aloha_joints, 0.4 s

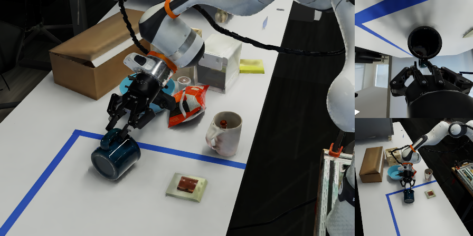R joints -63 60 35 -92 32 119 -132, 608 -161 122, 28 85 -45, -95 31 -1, 38. Camera 170 766 920, 23 -77 -60, -96 -28 0
[-1.094, 1.052, 0.611, -1.607, 0.555, 2.071, -2.302, 0.45]

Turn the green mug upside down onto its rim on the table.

[-0.940, 0.816, 0.528, -1.792, 0.435, 2.318, -2.129, 0.45]
